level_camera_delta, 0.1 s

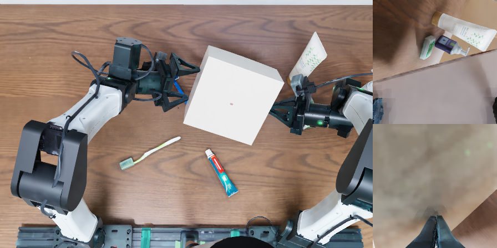R 220 760 306, -90 33 28, 41 45 79, 2. L 10 731 363, 91 38 15, 29 -86 42, 94. Camera 895, 0 94 33, 100 0 0

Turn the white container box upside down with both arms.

R483485512503493507501 L534516474473499503500
